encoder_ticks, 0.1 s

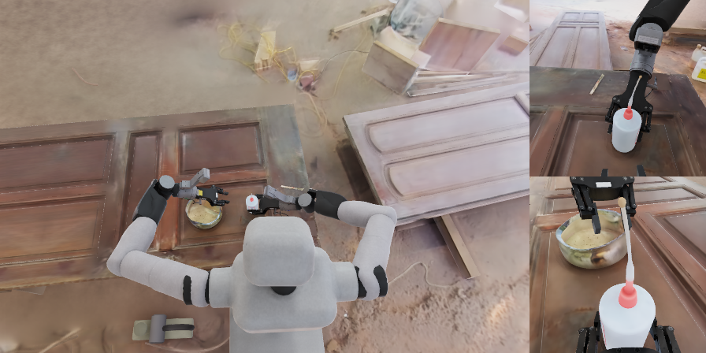R joints 58 29 -106 -73 59 -15 18, 420 91 41, 18 89 -41, 98 -20 0, 53. L joints -46 60 68 -73 -44 -6 -67, 426 203 113, 6 -83 -55, -99 -11 6, 35. Camera -149 48 1359, 47 -1 -88, -4 -100 -1
2705,2383,845,1220,2715,1879,2258,53,1522,2733,2818,1215,1546,1977,1289,35

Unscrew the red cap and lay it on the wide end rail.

2705,2383,845,1220,2715,1879,2258,12,1511,2650,2815,1310,1541,1881,1205,36
